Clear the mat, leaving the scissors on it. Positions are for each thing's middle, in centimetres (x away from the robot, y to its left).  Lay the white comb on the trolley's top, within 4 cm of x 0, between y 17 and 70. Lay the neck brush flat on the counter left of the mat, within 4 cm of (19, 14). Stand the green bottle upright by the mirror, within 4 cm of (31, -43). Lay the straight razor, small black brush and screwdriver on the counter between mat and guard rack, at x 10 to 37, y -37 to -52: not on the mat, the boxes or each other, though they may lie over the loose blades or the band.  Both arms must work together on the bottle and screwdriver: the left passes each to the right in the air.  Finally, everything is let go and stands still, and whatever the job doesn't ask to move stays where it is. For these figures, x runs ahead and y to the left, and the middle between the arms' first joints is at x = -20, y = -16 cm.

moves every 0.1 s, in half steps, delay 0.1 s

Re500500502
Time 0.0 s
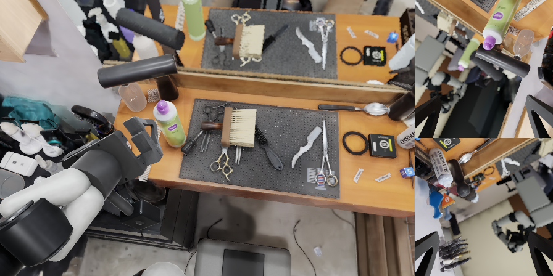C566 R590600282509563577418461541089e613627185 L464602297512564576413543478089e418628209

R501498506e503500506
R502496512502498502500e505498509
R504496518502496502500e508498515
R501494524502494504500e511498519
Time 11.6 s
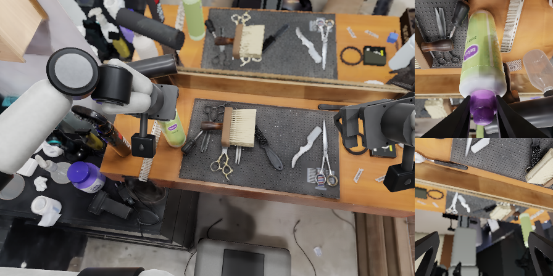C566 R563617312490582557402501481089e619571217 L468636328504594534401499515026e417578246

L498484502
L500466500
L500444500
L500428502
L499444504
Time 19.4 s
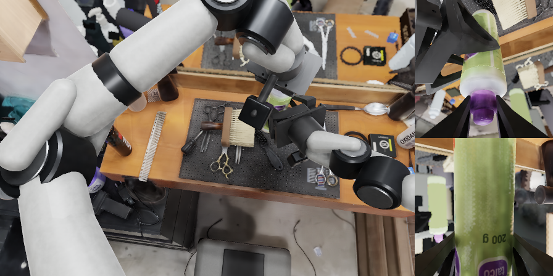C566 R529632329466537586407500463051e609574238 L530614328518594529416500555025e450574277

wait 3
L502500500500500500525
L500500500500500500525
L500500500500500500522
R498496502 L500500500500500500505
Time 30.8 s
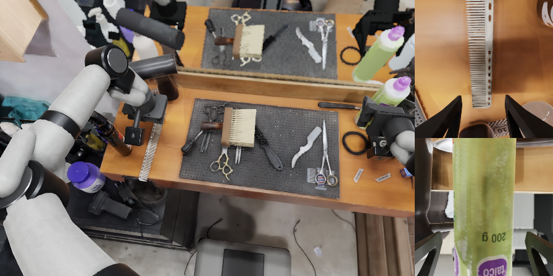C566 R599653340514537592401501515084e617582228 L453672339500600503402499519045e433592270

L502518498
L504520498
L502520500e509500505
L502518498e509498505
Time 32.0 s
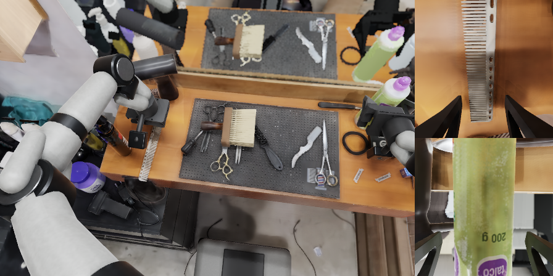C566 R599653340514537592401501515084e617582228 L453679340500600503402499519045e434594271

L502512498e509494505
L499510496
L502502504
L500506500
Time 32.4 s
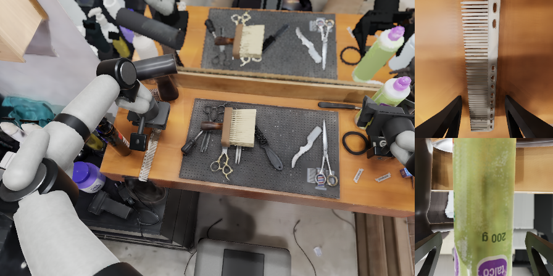C566 R599653340514537592401501515084e617582228 L453681339500600503402500519045e435594272

L502508500
L502510500
L502510500
L502510498
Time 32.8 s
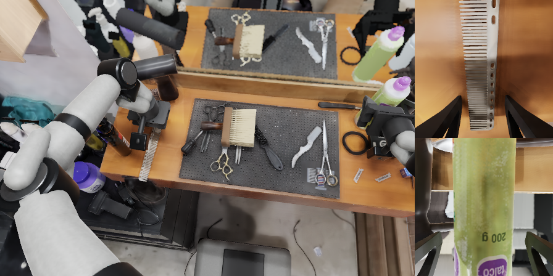C566 R599653340514537592401501515084e617582228 L453681340500600503402499519045e435594272

L501512496
L501512496
L500500500
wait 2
L501504496
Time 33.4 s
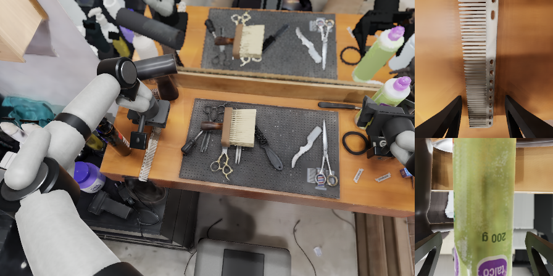C566 R599653340514537592401501515084e617582228 L453681340500600504402499518045e436595272

L501504496
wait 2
L500502498500500500460
L500502498500500500460
L500500498500500500470
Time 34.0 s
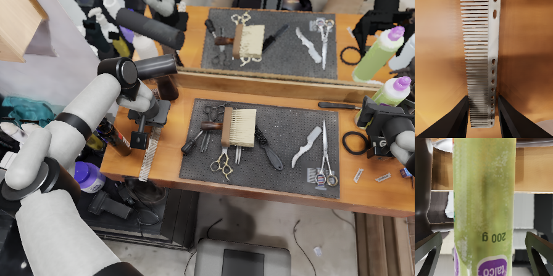C566 R599653340514537592401501515084e617582228 L453681340500600504402499519028e436595272

L500500498500500500474
L500500498500500500474
L500500500500500500474
L502484500
L502466500
L500448498
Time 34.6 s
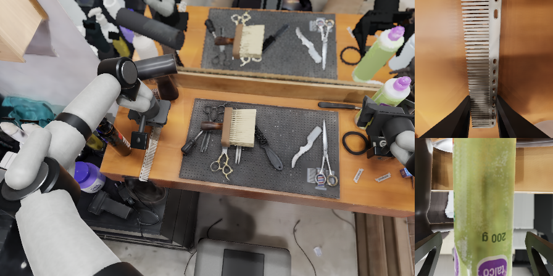C566 R599653340514537592401501515084e617582228 L454681340501600503402500519026e436594272

L495432505
L492450503
L494476501
L496494497
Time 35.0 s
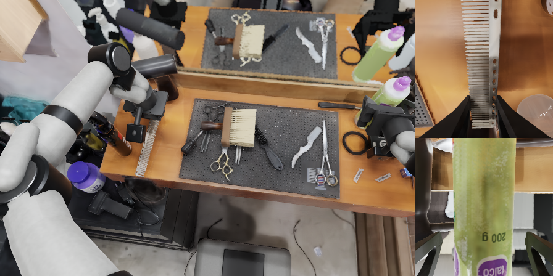C566 R599653340514537592401501515084e617582228 L454671341501600505402500519026e435589271

L497498494
L498498496
L496498497
L496498497
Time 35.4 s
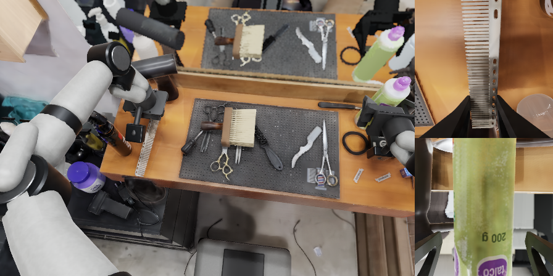C566 R599653340514537592401501515084e617582228 L454671341501600504402500519026e435589271

hold
hold
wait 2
R496498488 L506498483500496500490
R495496474 L510496468500490500490
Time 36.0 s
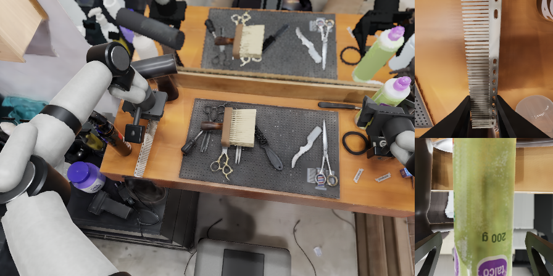C566 R599653339514537592401501515084e617582228 L454671339500600503402500519026e435588270

R491492459 L515488458502484502490
R492482457 L516478452504480501490
R490480457 L516476450504480501490
R487484461494502501500 L509478448504476501490
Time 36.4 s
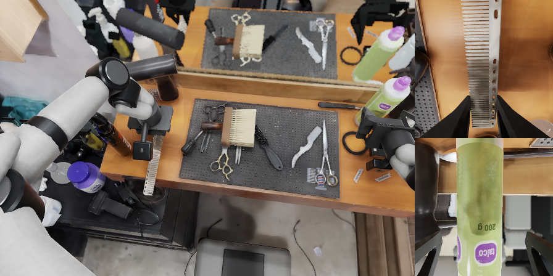C566 R596653331514539591401500515084e617579223 L458670327499600501400499509026e431581263

R481486464488502502500 L507480445504472501490
R480486472488502502500 L505484449504476499490
R473492479480502505460 L490488455504470499490
R463502483469504506460 L478492452504462501490
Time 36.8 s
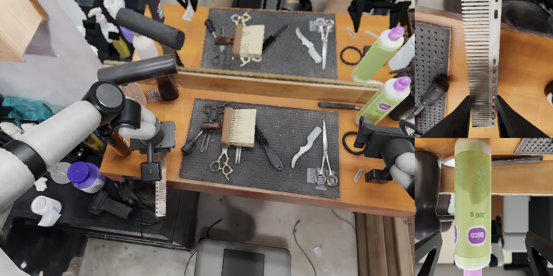C566 R592651324514547587401500516077e617575218 L460668315499600501400499492026e426574252

R454494490465504507470 L467496448504458501490
R453486496467504506490 L464496452504458501490
R447492493465502507500 L462496457504458501490
R448498489463502507500 L462498455502458502490
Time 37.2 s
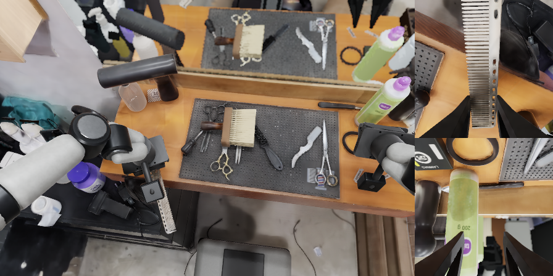C566 R585652320515569571402500520039e615572219 L455669303498600501406499465026e423570239

R453502494465504509500 L462498455502456502490
R458506499467508508500 L462498455504456501490
R467520506469516510500 L464498452504458501490
R465528513473520512500 L462498453502458502490
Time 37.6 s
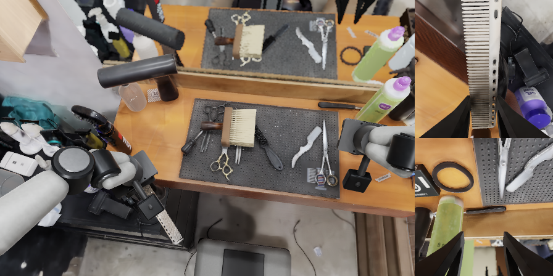C566 R575654318512586550403499526039e614572227 L449669292498600501420499439026e421568225

R470538514473524512500 L451506462502462502490
R469542512474524514500 L439514468502464502490
R479524511485514508500 L458510483504476501490
R485520510489512506500 L455516496504482499490
